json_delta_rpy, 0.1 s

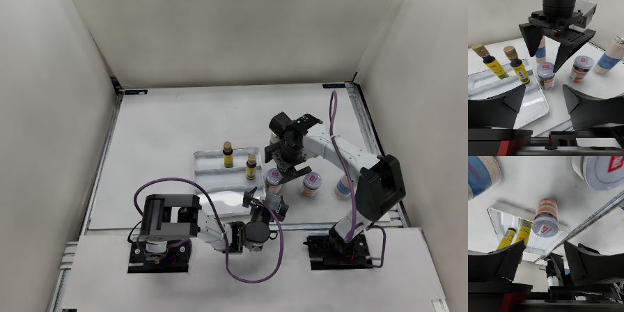R 231 -102 132, 5 5 -100, -91 -41 -6, 86. L 150 -70 127, 93 -36 -3, -36 -93 -4, 86. Camera -189 35 950, 51 1 -86, -2 -100 -2

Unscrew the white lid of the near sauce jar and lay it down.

{}
